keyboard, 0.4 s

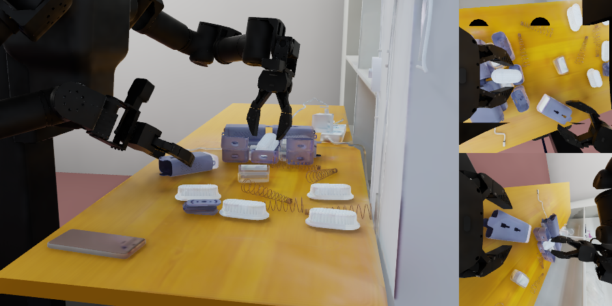R -124 312 1294, 56 54 62, 74 -1 -67, 101. L 101 268 1402, -16 97 -16, -91 -8 41, 64. Camera 341, 0 22 98, 100 0 0

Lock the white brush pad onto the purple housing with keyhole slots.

R> a5 r3 s23 e5 x25 L> f12 s1 x5
